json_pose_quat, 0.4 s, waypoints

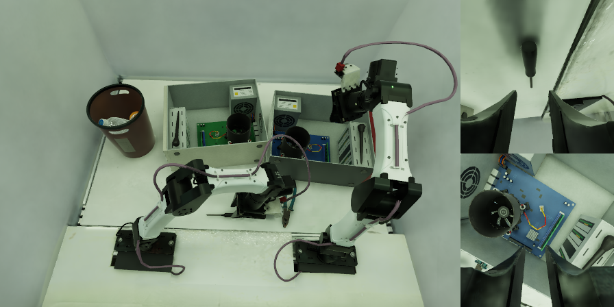R 381 -300 280, 52 31 -80, 46 -89 -5, 24. L 116 7 58, -11 25 -96, -99 -6 10, 37. Camera -170 11 990, 48 3 -88, 6 -100 0
{"right": {"position": [0.381, -0.300, 0.280], "rotation": [0.098, -0.922, -0.218, -0.303], "gripper": 0.024}, "left": {"position": [0.116, 0.007, 0.058], "rotation": [0.051, -0.718, 0.682, 0.126], "gripper": 0.037}}

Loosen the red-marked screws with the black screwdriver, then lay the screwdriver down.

{"left": {"position": [0.144, -0.014, 0.074], "rotation": [0.054, -0.722, 0.688, 0.051], "gripper": 0.038}}
